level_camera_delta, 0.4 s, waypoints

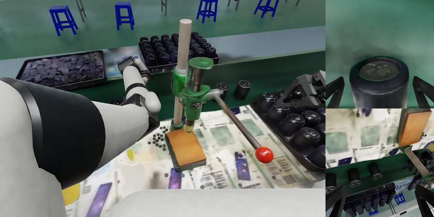R 331 287 297, -42 86 29, -89 -34 -30, 89. L -97 535 525, 5 100 8, 94 -7 34, 89. Base. Camera 548, 0 72 70, 100 0 0

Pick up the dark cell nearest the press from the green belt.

R500500500500500500501 L501499501500502501464 B500500500
